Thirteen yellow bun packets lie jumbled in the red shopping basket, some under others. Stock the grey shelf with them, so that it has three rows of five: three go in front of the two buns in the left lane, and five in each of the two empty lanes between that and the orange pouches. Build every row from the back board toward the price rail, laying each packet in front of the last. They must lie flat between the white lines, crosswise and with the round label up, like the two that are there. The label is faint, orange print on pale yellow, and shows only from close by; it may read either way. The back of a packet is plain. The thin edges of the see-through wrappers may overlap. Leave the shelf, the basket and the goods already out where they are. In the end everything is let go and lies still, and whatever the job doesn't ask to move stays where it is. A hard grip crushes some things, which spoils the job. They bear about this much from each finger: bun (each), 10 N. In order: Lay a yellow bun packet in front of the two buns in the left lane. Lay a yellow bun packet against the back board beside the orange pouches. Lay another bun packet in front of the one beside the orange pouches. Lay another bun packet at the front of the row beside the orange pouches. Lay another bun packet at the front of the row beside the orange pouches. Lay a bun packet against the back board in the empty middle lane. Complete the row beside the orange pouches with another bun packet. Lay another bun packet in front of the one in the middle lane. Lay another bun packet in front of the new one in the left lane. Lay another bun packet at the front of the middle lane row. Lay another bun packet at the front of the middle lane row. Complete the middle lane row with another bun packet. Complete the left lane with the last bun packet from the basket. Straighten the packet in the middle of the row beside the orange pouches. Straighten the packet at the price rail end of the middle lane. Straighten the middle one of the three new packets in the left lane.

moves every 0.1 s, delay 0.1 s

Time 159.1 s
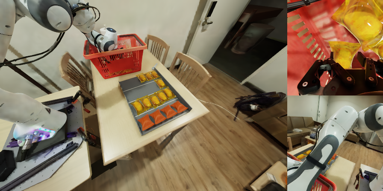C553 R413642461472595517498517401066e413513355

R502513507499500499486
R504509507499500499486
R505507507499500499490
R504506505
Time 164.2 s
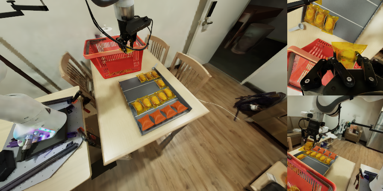C553 R477576397494598520435511425052e391473315

R563572482505513501500
R563574485504512501500
R563574486504512501500
R565574487505512501500
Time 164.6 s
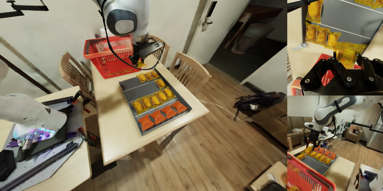C553 R493596388495597524424512437052e406480316

R567574486505512500500
R564575487504511500500
R561575489504510500500
R547569495503506499500
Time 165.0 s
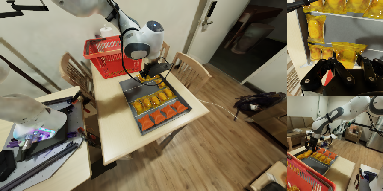C553 R509618382497596528415512449052e422492318

R536562500502503498500
R524548504
R517535506
R515525507501498497500
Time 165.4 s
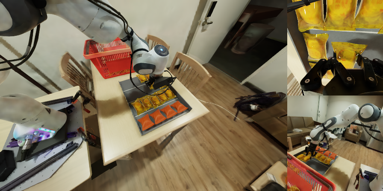C553 R517636380497595530412512455052e432506319

R514519507500498497500
R517513509500498497500
R520509511500498497500
R518506510500497497500
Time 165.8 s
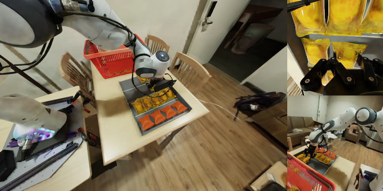C553 R520641381498595531412513455052e435511320

R513505507499497498500
R508504504499497499500
R505503502499497499500
R504503501498497499500
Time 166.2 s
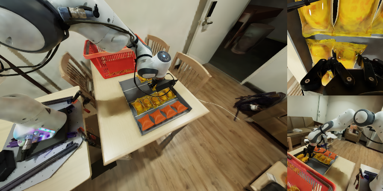C553 R523642383499595532412514455052e436513321

R503502501498497499500
R502502500498497499500
R502502500
R501502499
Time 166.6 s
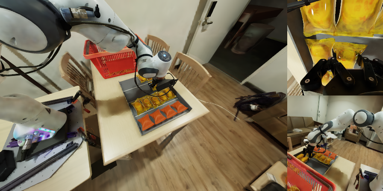C553 R523642384499595531412514454052e436514322

R501501499
R500502498
R500501498
R500501498
R500501498
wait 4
R499501498500501500510
R497501497500501500510
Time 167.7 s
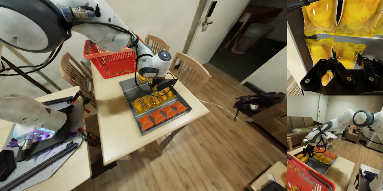C553 R524642384499595530413514453054e436514322

R497500498500501500507
R497497501
R497487501
R497478500
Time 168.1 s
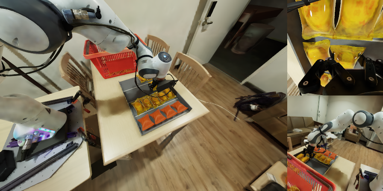C553 R524644382499595530413513453062e436515322

R494459497
R492441495
R474426506499500501525
R457418517497501502525
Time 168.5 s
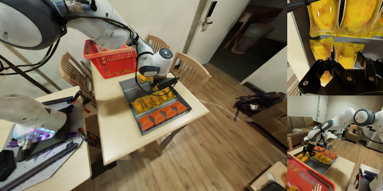C553 R525639382500595530413515453062e435512322

R440418531496501502521
R429422540494502501512
R424427542492502501500
R423430540492503501500
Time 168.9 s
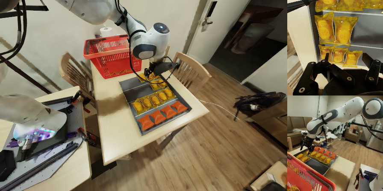C553 R515615393499596529413514452087e424497323

R426432536491503501500
R430432533492503500500
R432434532492504500500
R432436532492504500500
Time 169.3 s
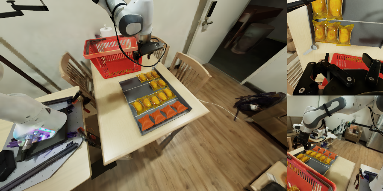C553 R496596409498597523413510452087e410486327

R429443533491504499500
R426449535492504499500
R420461536492503499500
R417471537492503499500
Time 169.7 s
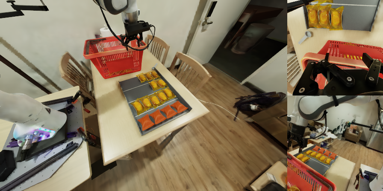C553 R479582421498598518412507452087e400480328

R416490536492503499500
R417505537492504499500
R428529536492504499500
R440548536492504498500
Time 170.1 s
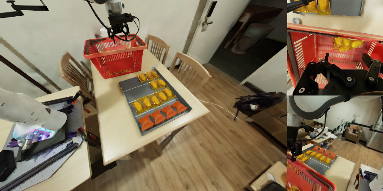C553 R455577435498599511412504453087e392478331

R458568536493503498500
R473580538494503498500
R483584540495503499500
R489584542495504499500
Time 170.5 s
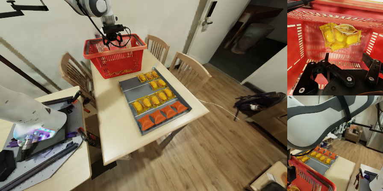C553 R438593444499600503411500454087e393483340

R493572540496503498500
R495562538497503497500
R498537530499503497500
R501516522501502497500
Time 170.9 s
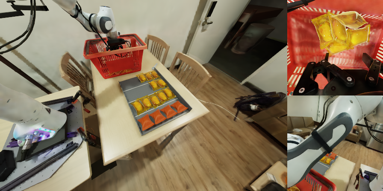C553 R433620453498600496411496455087e398498354

R503500515501502497500
R504492510502502497500
R503491507501502497500
R500492505501502498500
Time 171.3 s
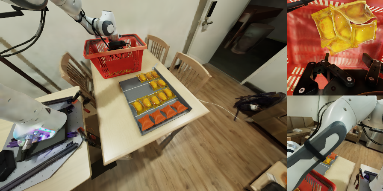C553 R434624456498600496411497455087e399503358

R499494503
R498496501
R498498500
R498498499
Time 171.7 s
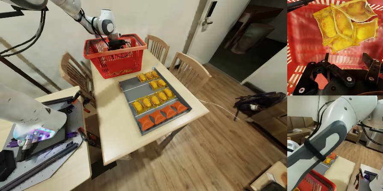C553 R434623458500600497410499457087e399503358

R499498498
R499498498
R499498498
R499499498
R499500498
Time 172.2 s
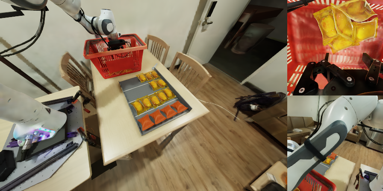C553 R434622458500600497410499457087e398503358

R499500498
R499500497
R499500497
R491503496497500502460
R484506495494500505460
R469515493488500509460
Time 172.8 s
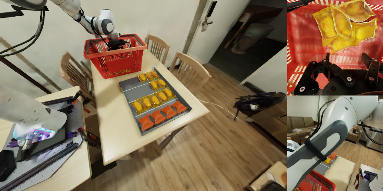C553 R433623457499600496410498457079e398503358

R458523494485500513460
R461536499487501512460
R469547503491501510460
R481547506495502507460
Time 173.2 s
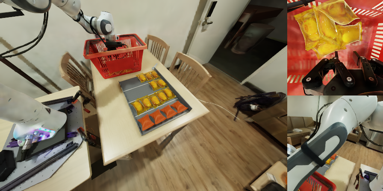C553 R423627451492598482411485457039e398506360

R489542507498502505468
R495533509500502504477
R498527512501502503487
R499525513502502502500
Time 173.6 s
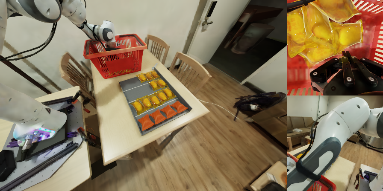C553 R419638449489597478412480458003e399512364

R499525513502502502500
R500521513502502502500
R500516513
R506511515
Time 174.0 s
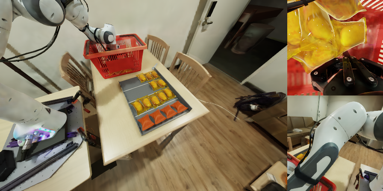C553 R419643449488597478412479458002e399515365

R511509517
R511509515
R509509513
R513510512
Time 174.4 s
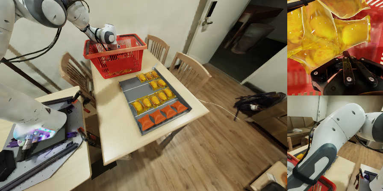C553 R420643451488597479411480459002e400516365

R517509513
R523509514
R526509515
R528510515
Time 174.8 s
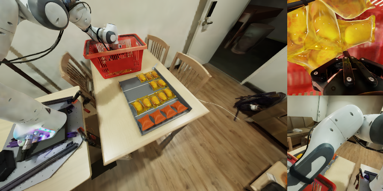C553 R423643452488597479411480460002e401518366

R529511515
R529512515501498502498
R528512515501498502498
R528512516501498502498
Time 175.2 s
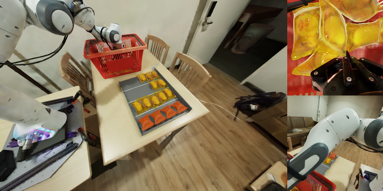C553 R431642454488597479410480460002e403523367

R527512516500498502498
R520512514501498502498
R514512511
R509505508
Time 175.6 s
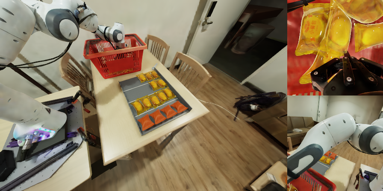C553 R437642457488597479410480460002e404529368

R507498506
R506481505
R505466505501499501498
R509454508505506496498
